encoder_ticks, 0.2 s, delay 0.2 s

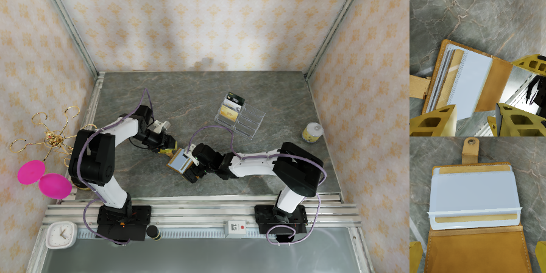R joints 62 96 45 0 5 6, 201 43 40, 37 52 -77, 82 -58 1, 92. L joints -8 95 53 -42 45 -8, 254 126 69, -8 -70 -71, -6 -71 71, 28. Camera -189 15 960, 49 -2 -87, -1 -100 2
2755,3136,2555,2052,2108,2112,92,1962,3133,2654,1568,2559,1961,28

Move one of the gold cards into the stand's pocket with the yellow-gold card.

2755,3148,2564,2068,2106,2113,93,1962,3134,2654,1568,2559,1961,28
